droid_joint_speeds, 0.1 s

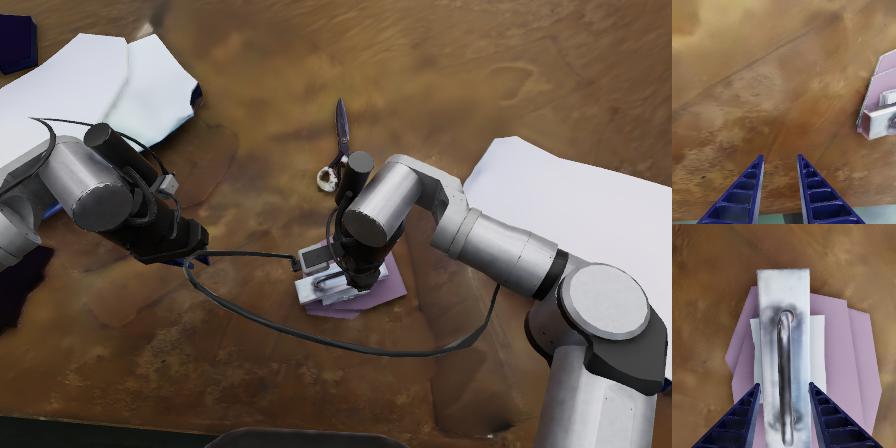R joints -90 -43 74 -83 -98 77 -141, 400 -45 81, -11 24 -97, 94 34 -2, 42. L joints -78 75 -62 -97 103 82 39, 388 219 143, 2 -20 -98, 17 -96 20, 29. Camera 165 -38 840, 41 2 -91, 4 -100 0

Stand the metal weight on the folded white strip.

[-0.29, -0.31, -0.25, -0.04, -0.33, 0.37, -0.09, 0.52, 0.00, 0.00, 0.00, 0.00, 0.00, 0.00, 0.00, 0.71]
